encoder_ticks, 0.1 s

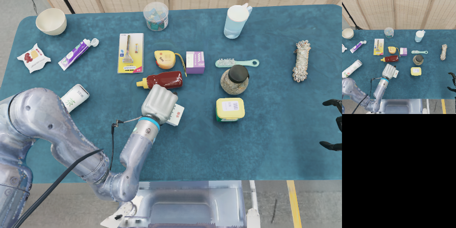R joints 7 -71 -4 -99 -82 91 -5, 311 -378 174, 37 54 -76, 89 2 45, 92, tips -33 76 127, -43 155 129, -41 81 83, -51 85 62, -65 76 51. L joints -86 -102 3 -104 8 89 54, 387 47 80, 13 1 -99, 93 -36 12, 57, tips -16 87 125, -6 135 146, 11 77 95, 23 85 78, 40 86 69. Camera 150 0 715, 33 4 -94, 1 -100 -4
2126,1244,2005,924,1118,3079,1995,92,-33,76,127,-43,155,129,-41,81,83,-51,85,62,-65,76,51,1068,888,2078,866,2139,3057,2665,57,-16,87,125,-6,135,146,11,77,95,23,85,78,40,86,69

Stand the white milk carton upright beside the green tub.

2126,1244,2005,924,1118,3079,1995,97,-33,76,127,-43,155,129,-41,81,83,-51,85,62,-65,76,51,1060,900,2193,858,2269,3067,2675,36,-16,87,125,-6,135,146,11,77,95,23,85,78,40,86,69
